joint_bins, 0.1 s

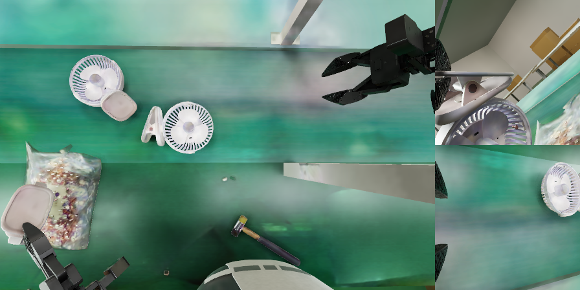R joints -39 -46 32 -100 2 37 88, 465 -195 194, -3 55 -84, 100 -4 -6, 51. L joints 76 29 -8 -125 -103 75 7, 136 484 227, 82 57 -3, -43 59 -68, 5. Camera 278 92 782, 7 -3 -100, 0 -100 3

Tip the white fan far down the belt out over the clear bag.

128 128 128 128 128 128 128 144 126 127 127 128 152 130 156 0
